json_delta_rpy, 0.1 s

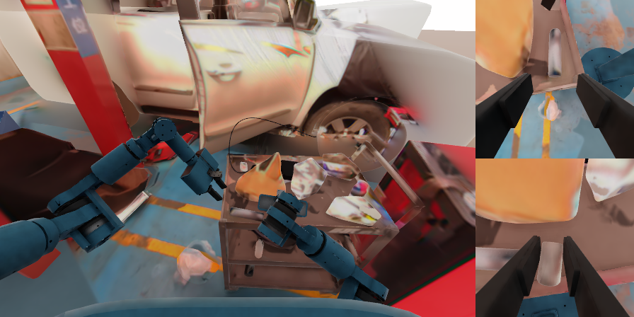R 498 -150 802, 56 -10 -82, -19 -98 -1, 24. L 530 60 853, -12 -55 -83, -98 22 0, 50. Base. Camera 58 1 1398, 77 -1 -63, 0 -100 1

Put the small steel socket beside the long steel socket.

{"right": {"position": {"x": 0.4, "y": 1.0, "z": -13.9}, "grip": 0.00}, "left": {"grip": 0.68}}
